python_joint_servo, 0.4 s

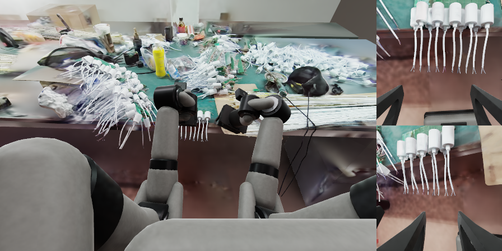R joints 8 -23 3 -121 25 89 19, 551 -58 141, 52 40 -75, -5 -87 -50, 36. L joints 2 -11 -11 -120 6 89 19, 561 90 148, 55 -2 -84, -5 -100 -1, 75. Torso joints 669. Base. Camera 64 60 623, 70 0 -71, 0 -100 0
right.servo_j([0.147, -0.396, 0.060, -2.109, 0.443, 1.562, 0.326])
right.gripper.move(0.036)
left.servo_j([0.032, -0.192, -0.183, -2.087, 0.107, 1.559, 0.336])
left.gripper.move(0.075)
torso.move(0.669)
base.move(0.000, 0.000, 0.000)

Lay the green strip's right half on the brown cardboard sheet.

base.move(0.019, 0.004, -0.005)
